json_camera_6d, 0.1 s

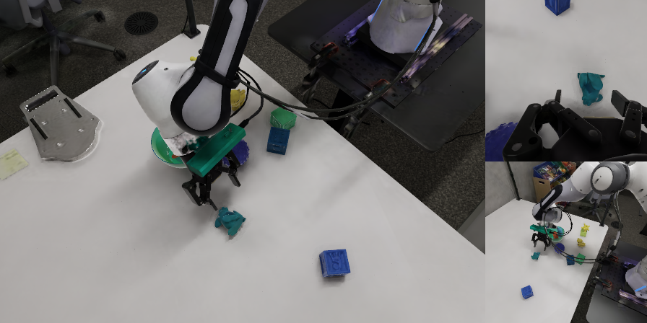R -39 85 782, 42 74 53, -65 65 -40, 80. Camera 826, -1 -44 -90
{"arm": {"position": [-0.039, 0.085, 0.782], "rotation": [0.638, 0.172, -0.751, -0.645, 0.652, -0.399], "gripper": 0.080}}

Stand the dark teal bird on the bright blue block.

{"arm": {"position": [-0.047, 0.099, 0.788], "rotation": [0.580, 0.116, -0.807, -0.676, 0.621, -0.397], "gripper": 0.080}}
